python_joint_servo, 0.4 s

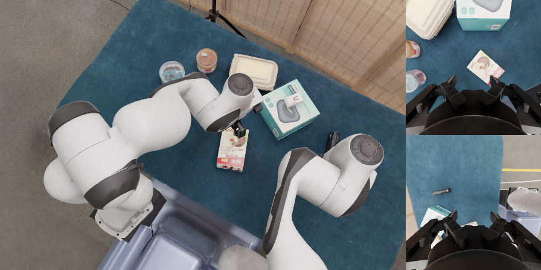R joints 0 -40 1 -153 0 113 45, 332 -248 315, 0 -1 -100, -100 -1 0, 85. L joints 9 -9 -34 -150 -6 142 -36, 391 76 167, 1 2 -100, -48 -88 -3, 85. Camera -4 -63 1341, 25 16 -96, 54 -84 0
right.servo_j([-0.009, -0.706, 0.012, -2.679, 0.001, 1.974, 0.783])
right.gripper.move(0.085)
left.servo_j([0.151, -0.166, -0.597, -2.619, -0.109, 2.484, -0.637])
left.gripper.move(0.085)

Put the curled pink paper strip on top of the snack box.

left.servo_j([0.154, -0.182, -0.592, -2.625, -0.168, 2.451, -0.563])
